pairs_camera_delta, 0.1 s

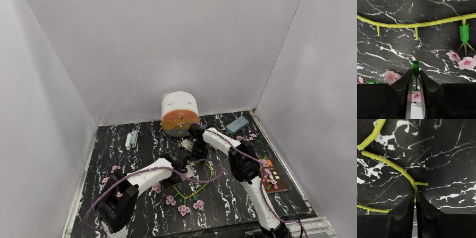R 134 243 979, -13 73 67, 28 -62 73, 5. L -69 321 843, -8 55 83, 39 79 -48, 9. Camera 892, -3 -70 -72

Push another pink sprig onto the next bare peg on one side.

R: position x=+0 y=+0 z=+0 grip=-5 | L: position x=+4 y=+13 z=+21 rotation rx=+2.1 ry=-0.7 rz=-0.3 grip=-9
